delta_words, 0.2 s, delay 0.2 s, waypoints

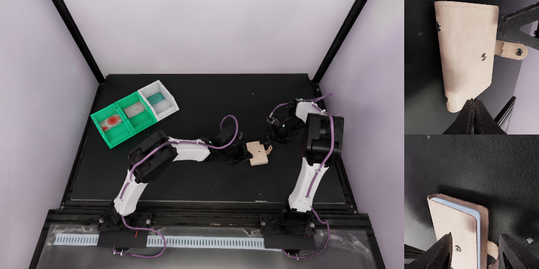R 259 921 501, -56 82 -10, 82 56 8, 40. L 181 907 430, 79 61 9, 60 -79 8, 0. Camera 956, -2 86 51, 100 2 0

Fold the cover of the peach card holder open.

R left 5 up 8 away 6 tipaway 1 tipleft 4 open 1 L right 17 down 7 away 4 tipright 1
